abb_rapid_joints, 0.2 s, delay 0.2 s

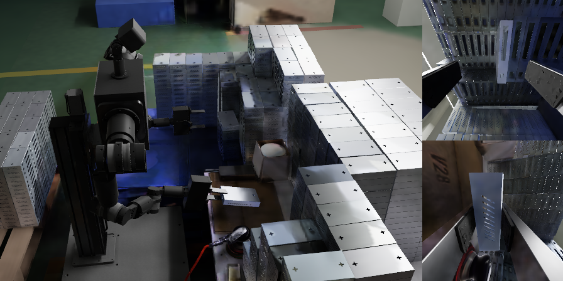R joints 88 -104 31 52 -99 -57 -157, 379 -87 115, 96 8 -26, 26 1 97, 28. L joints -60 -46 133 -72 117 74 -75, 364 527 127, 100 4 0, 0 -1 -100, 85. Camera 132 -1553 1416, 11 82 -56, 99 -13 0
T_ROB_R: MoveAbsJ [88.0,-104.2,30.8,51.6,-99.1,-56.9,-156.9], vmax, fine, tool0;
T_ROB_R: g_MoveTo 28.0;
T_ROB_L: MoveAbsJ [-60.4,-46.1,132.5,-71.7,117.2,74.5,-75.0], vmax, fine, tool0;
T_ROB_L: g_MoveTo 85.4;

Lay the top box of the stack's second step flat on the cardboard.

T_ROB_R: MoveAbsJ [94.2,-106.9,23.3,35.6,-94.7,-62.1,-145.4], vmax, fine, tool0;
T_ROB_R: g_MoveTo 0.0;
T_ROB_L: g_MoveTo 86.0;
